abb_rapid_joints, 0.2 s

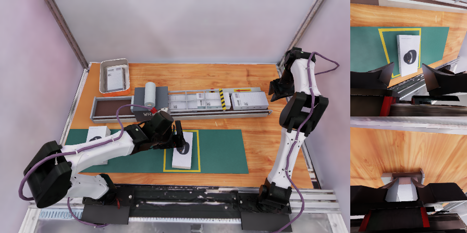R joints -14 142 137 -80 9 72, 476 -415 71, 3 -18 -98, -100 -7 -2, 36. L joints -48 76 43 -18 -3 -50, 208 48 89, 45 -43 -78, -6 -89 45, 86. Camera -111 20 855, 50 4 -86, 5 -100 -2
T_ROB_R: MoveAbsJ [-13.5,142.0,137.0,-79.7,9.4,71.8], vmax, fine, tool0;
T_ROB_R: g_MoveTo 36.4;
T_ROB_L: MoveAbsJ [-48.0,76.0,42.7,-17.9,-3.0,-49.8], vmax, fine, tool0;
T_ROB_L: g_MoveTo 85.8;

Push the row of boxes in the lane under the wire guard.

T_ROB_R: MoveAbsJ [-13.8,143.1,135.7,-79.5,7.9,71.5], vmax, fine, tool0;
T_ROB_R: g_MoveTo 36.2;
